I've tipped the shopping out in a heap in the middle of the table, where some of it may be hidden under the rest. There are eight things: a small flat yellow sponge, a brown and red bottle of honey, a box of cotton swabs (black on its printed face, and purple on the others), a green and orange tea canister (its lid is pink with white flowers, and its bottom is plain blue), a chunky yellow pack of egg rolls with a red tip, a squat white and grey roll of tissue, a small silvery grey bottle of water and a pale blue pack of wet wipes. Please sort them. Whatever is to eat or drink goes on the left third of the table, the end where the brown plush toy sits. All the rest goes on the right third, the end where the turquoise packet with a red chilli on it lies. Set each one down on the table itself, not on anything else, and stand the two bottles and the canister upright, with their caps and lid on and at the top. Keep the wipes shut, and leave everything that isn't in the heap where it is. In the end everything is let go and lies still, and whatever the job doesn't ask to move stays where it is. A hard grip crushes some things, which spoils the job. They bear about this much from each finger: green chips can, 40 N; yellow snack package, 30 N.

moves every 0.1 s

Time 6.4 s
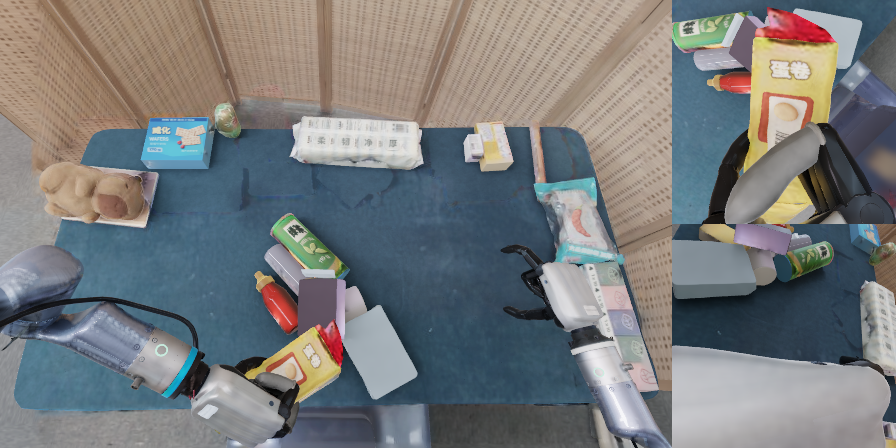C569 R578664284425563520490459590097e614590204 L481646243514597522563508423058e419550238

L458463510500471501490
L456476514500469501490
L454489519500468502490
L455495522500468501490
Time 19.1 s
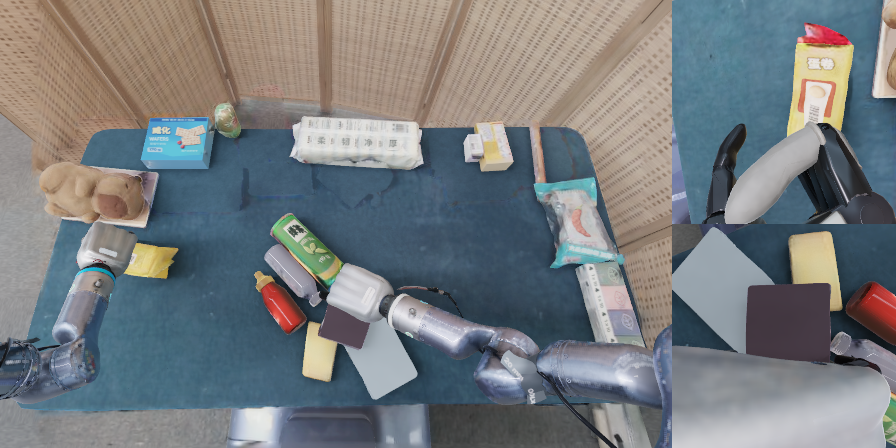C569 R510685275497596474404505529089e582582245 L388683296473595485507517598083e411576247

R500510500
R500504499
hold
hold
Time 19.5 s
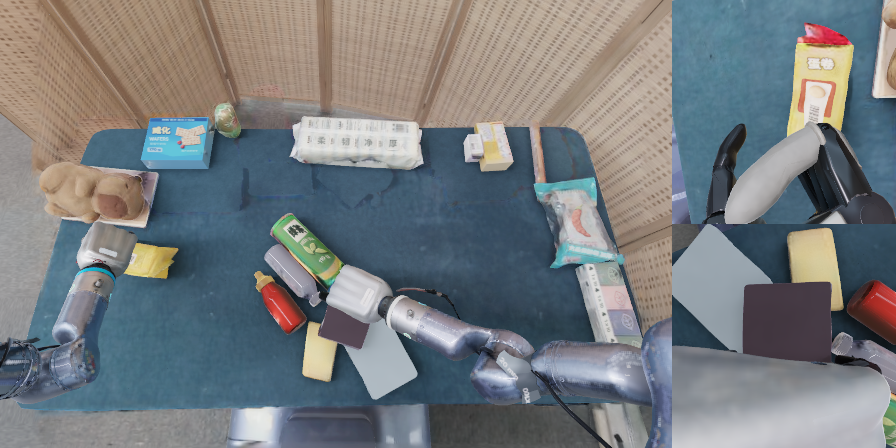C569 R510686275497596474405505529089e582584246 L388683296473595485507517598083e411576247

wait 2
R501504500
R500506499501501500500
R501507499
R500507498
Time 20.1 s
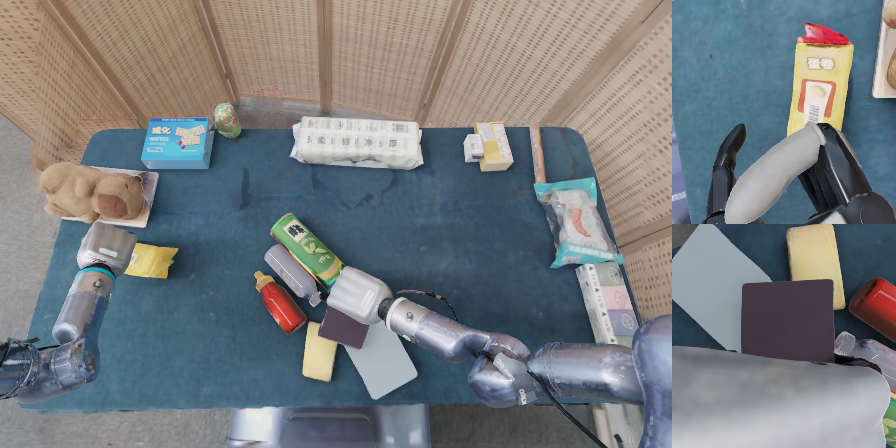C569 R510688275497597475405505530089e582586246 L388683296473595485507517598083e411576247

R500508498
R500507499
R500506499
R501507499
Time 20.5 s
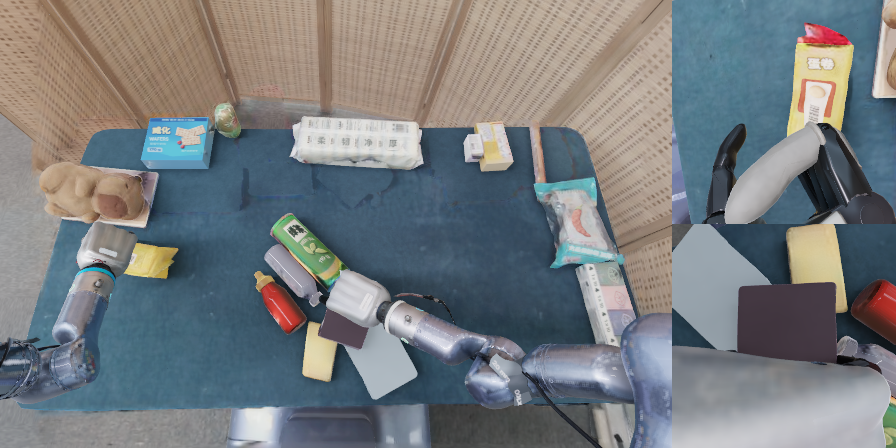C569 R509691274497597475405505530089e581588247 L388683296473595485507517598083e411576247

R501507499
R501507499
R500507500
R501507500
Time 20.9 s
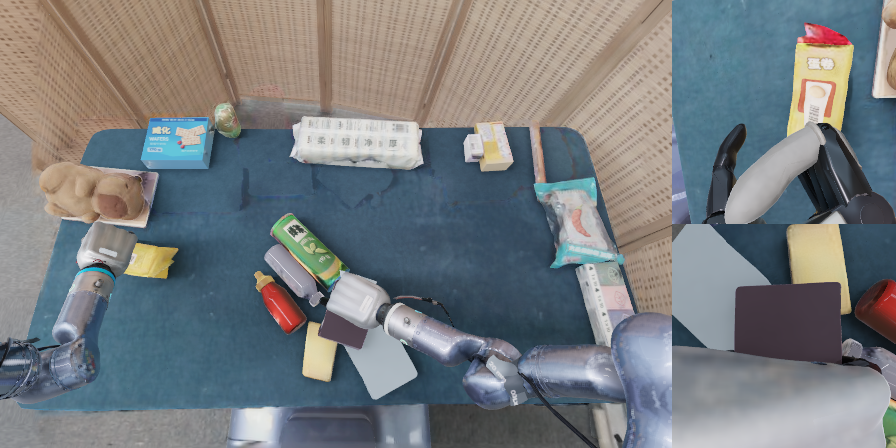C569 R510694274497597474405505530089e581591247 L388683296473595485507517598083e411576247

R501507499
R501508499
R500507499
R500504500
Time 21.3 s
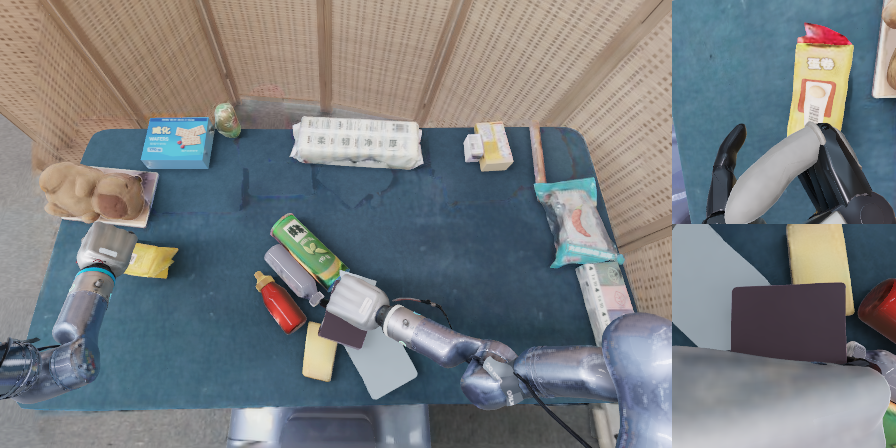C569 R509696274497597475405505530089e581593247 L388683296473595485507517598083e411576247

R501502500
hold
hold
R500501499499500500460
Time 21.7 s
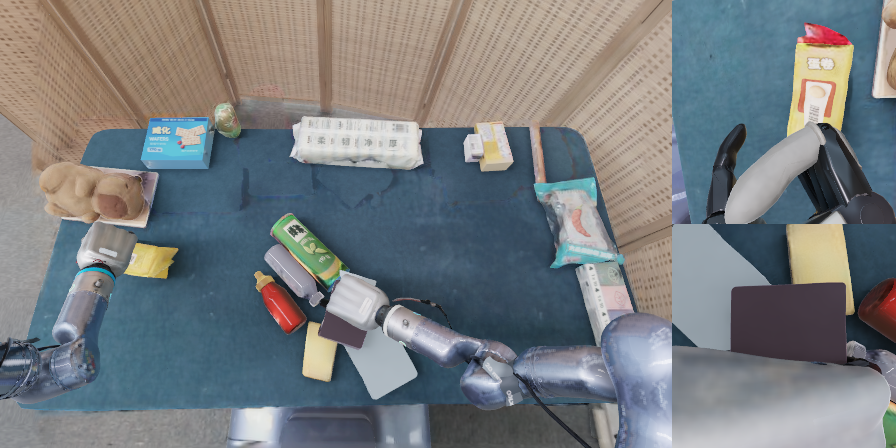C569 R509696274497597475405505530084e581594247 L388683296473595485507517598083e411576247

R500501499499500500460
R501501499499500500460
R500500500500500500460
R500500500500500500460
